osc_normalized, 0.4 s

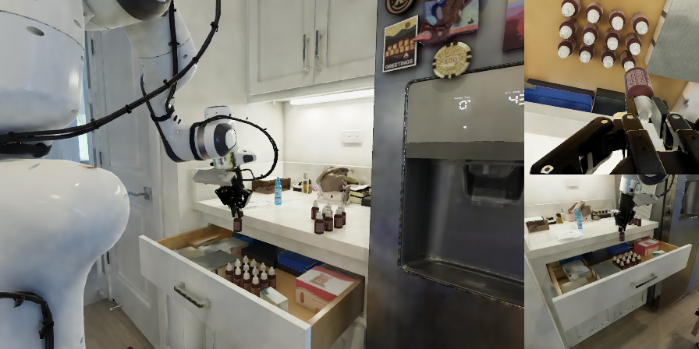R 611 25 44, 27 -4 -96, 16 99 0, 19. Camera -183 -369 278, 93 36 -12, 36 -93 0

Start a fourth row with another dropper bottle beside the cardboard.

[-0.152, 0.137, -0.518, -0.002, 0.003, -0.232, 1.00]
